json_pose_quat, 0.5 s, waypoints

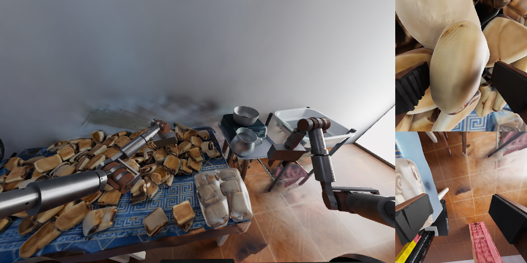R 590 -457 213, 4 0 -100, -3 -100 0, 72. L 812 201 129, 28 -11 -95, 16 -97 16, 72. Base. Camera 150 -1 814, 77 -1 -63, -1 -100 0
{"right": {"position": [0.590, -0.457, 0.213], "rotation": [0.001, 1.000, -0.015, 0.021], "gripper": 0.072}, "left": {"position": [0.812, 0.201, 0.129], "rotation": [0.069, 0.984, 0.092, 0.137], "gripper": 0.072}, "base": [0.000, 0.000, 0.000]}

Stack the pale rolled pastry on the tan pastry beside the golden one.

{"right": {"rotation": [0.001, 1.000, -0.014, 0.020]}, "left": {"position": [0.804, 0.177, 0.149], "rotation": [0.072, 0.984, 0.094, 0.135], "gripper": 0.060}, "base": [0.000, 0.000, 0.002]}
